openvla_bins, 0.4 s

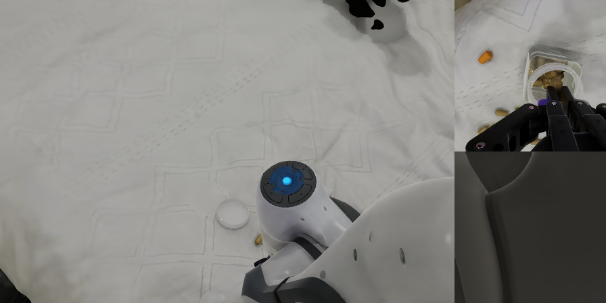R 117 210 959, 13 50 85, -94 34 -5, 9. Camera 1011, 0 -61 -79

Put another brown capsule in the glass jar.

129 134 137 128 128 128 0
